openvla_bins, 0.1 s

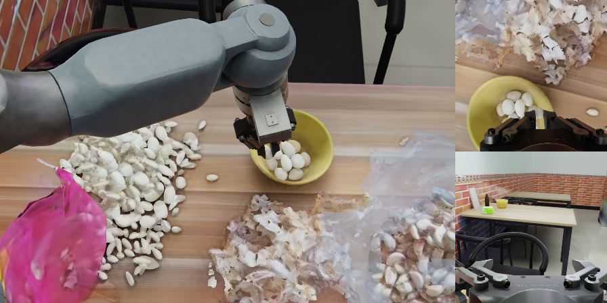R 412 62 686, -15 -73 66, 99 -15 6, 103. L 68 4 946, 12 44 89, -97 23 1, 12. Camera 945, 0 -47 -88

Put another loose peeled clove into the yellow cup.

128 128 128 128 128 128 255 141 122 137 128 129 127 0
